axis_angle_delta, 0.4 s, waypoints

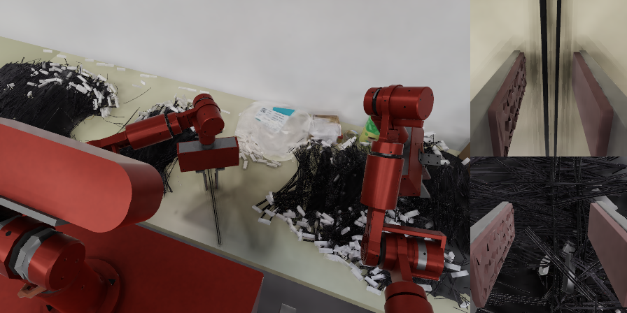R 517 -421 204, 16 -60 -78, -98 -4 -17, 41. L 457 103 13, -8 -4 -100, 50 -87 -1, 24. Camera -36 -164 832, 59 23 -78, 36 -93 0

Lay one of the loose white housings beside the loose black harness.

right position: 0.0 0.0 0.0; gripper: 4.2
left position: 2.0 -0.1 4.6; rotation: -0.05 -0.19 -0.98 26.0; gripper: 2.4
